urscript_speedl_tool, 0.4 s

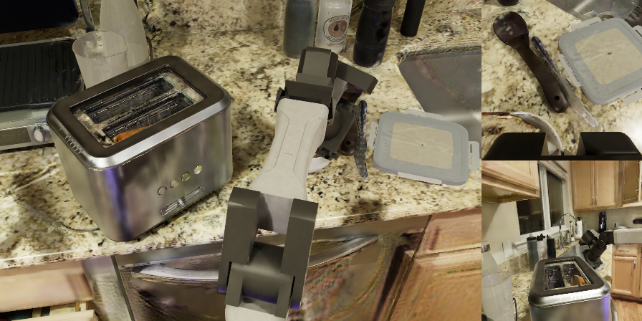R 157 661 663, 46 72 52, 75 0 -66, 5. Camera 711, 0 71 70, 100 0 0

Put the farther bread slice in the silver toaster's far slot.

speedl(in_tool([-0.012, -0.003, -0.012, 0.32, 0.00, -0.33]), a=5)
rq_move(255)
